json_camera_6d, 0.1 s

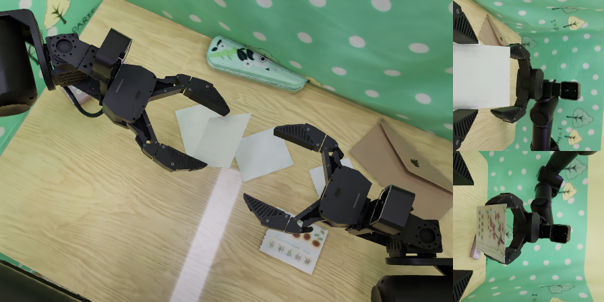R 36 12 579, -90 -39 21, 43 -87 22, 107. L -13 -17 583, 88 43 22, -37 89 -27, 88. Camera 765, 0 -25 -97
{"right": {"position": [0.036, 0.012, 0.579], "rotation": [-0.098, -0.285, -0.953, 0.433, -0.875, 0.217], "gripper": 0.107}, "left": {"position": [-0.013, -0.017, 0.583], "rotation": [0.307, -0.159, -0.938, -0.367, 0.890, -0.271], "gripper": 0.088}}

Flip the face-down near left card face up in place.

{"right": {"position": [0.023, -0.003, 0.575], "rotation": [0.032, -0.234, -0.972, 0.434, -0.873, 0.224], "gripper": 0.107}, "left": {"position": [-0.009, -0.025, 0.568], "rotation": [0.166, -0.222, -0.961, -0.381, 0.884, -0.270], "gripper": 0.077}}
